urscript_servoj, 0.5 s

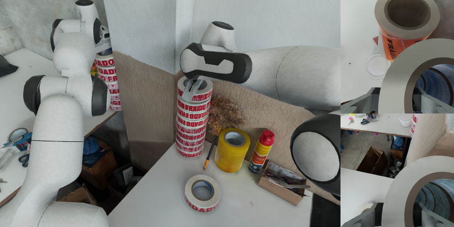R joints 18 18 17 -95 9 123 -7, 560 96 374, 4 29 -96, 99 -14 0, 34. L joints 12 48 17 -51 -9 113 14, 760 613 359, 22 16 -96, 81 -58 9, 36. Camera -126 -6 873, 73 19 -66, 26 -97 0
servoj([0.3118, 0.3219, 0.2979, -1.6502, 0.1534, 2.1542, -0.1286]) # right
rq_move(145) # right
servoj([0.2181, 0.8375, 0.2931, -0.8852, -0.1607, 1.9717, 0.2522]) # left
rq_move(137) # left

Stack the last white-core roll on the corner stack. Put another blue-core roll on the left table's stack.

servoj([0.3140, 0.3226, 0.2936, -1.6502, 0.1534, 2.1545, -0.1285]) # right
rq_move(255) # right
servoj([0.2446, 0.8452, 0.2740, -0.8286, -0.1985, 1.9239, 0.2566]) # left
rq_move(255) # left
